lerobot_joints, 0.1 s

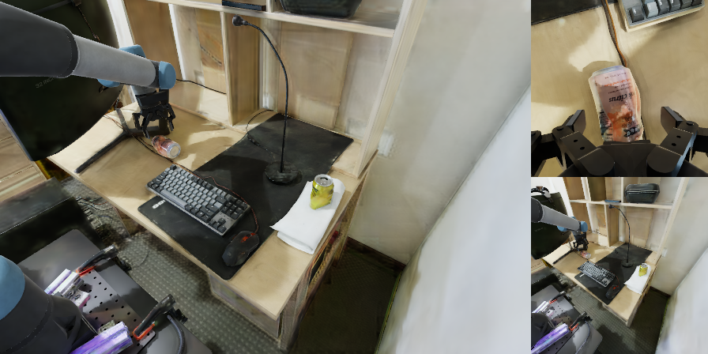R joints -157 -50 78 -110 -99 129, 593 359 96, -5 -20 -98, -97 26 0, 85. Camera 105 -479 649, 62 43 -66, 58 -81 1
{"j1.pos": -156.6, "j2.pos": -50.2, "j3.pos": 77.7, "j4.pos": -109.9, "j5.pos": -99.3, "j6.pos": 128.9, "grip.pos": 100}

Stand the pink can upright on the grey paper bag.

{"j1.pos": -156.3, "j2.pos": -49.9, "j3.pos": 77.6, "j4.pos": -110.1, "j5.pos": -99.2, "j6.pos": 129.4, "grip.pos": 100}
